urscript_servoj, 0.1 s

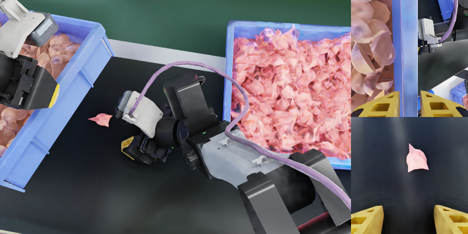R joints 37 119 63 6 -34 -29, 326 124 16, 11 77 -63, 98 -17 -5, 45. L joints 15 90 93 -90 30 28, 287 222 235, 18 -47 -86, -28 -87 41, 14. Camera 57 -9 800, 37 7 -93, 18 -98 0
servoj([0.6394, 2.0756, 1.1028, 0.1118, -0.5870, -0.5143]) # right
rq_move(133) # right
servoj([0.2651, 1.5742, 1.6266, -1.5648, 0.5246, 0.4908]) # left
rq_move(215) # left

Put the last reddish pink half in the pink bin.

servoj([0.6652, 2.0909, 1.1546, 0.1666, -0.5757, -0.4710]) # right
rq_move(131) # right
rq_move(255) # left
